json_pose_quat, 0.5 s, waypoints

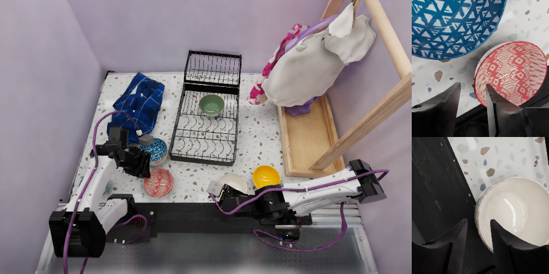R 34 -71 88, 38 54 -75, 91 -38 18, 33. L 149 248 71, 24 -38 -89, -40 -88 27, 35. Camera -178 4 944, 49 0 -87, 0 -100 0
{"right": {"position": [0.034, -0.071, 0.088], "rotation": [0.117, -0.762, -0.543, -0.334], "gripper": 0.033}, "left": {"position": [0.149, 0.248, 0.071], "rotation": [0.170, 0.956, -0.182, 0.156], "gripper": 0.035}}

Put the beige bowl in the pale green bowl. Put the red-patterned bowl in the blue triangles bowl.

{"right": {"position": [0.035, -0.069, 0.086], "rotation": [0.118, -0.761, -0.546, -0.330], "gripper": 0.035}, "left": {"position": [0.144, 0.247, 0.063], "rotation": [0.176, 0.957, -0.178, 0.147]}}
